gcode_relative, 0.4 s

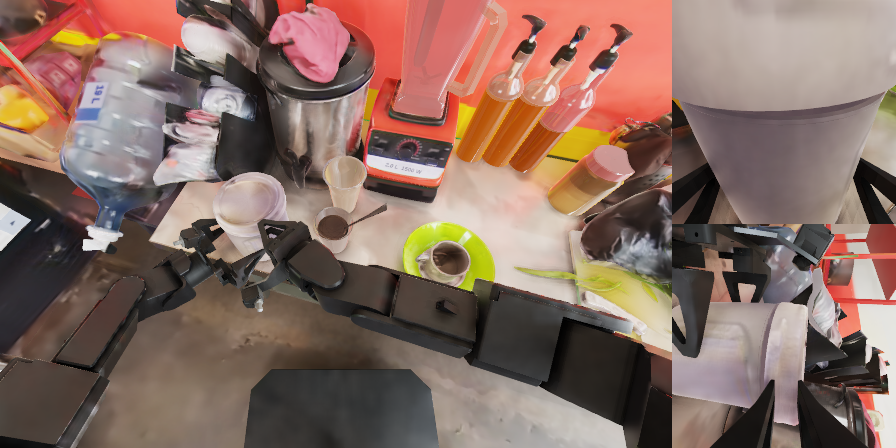R 472 143 141, 69 70 -21, 16 15 98, 17. L 504 206 50, 67 -74 -8, -74 -67 0, 99. Base. Camera 218 25 594, 50 -1 -86, 0 -100 1

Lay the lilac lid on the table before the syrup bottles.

T1 G91 G1 X1.3 Y1.6 Z13.6 A-3.6 B3.4 C0.2 S0.0
T2 G91 G1 X2.7 Y2.0 Z-1.5 A0.3 B0.0 C0.6 S84.7
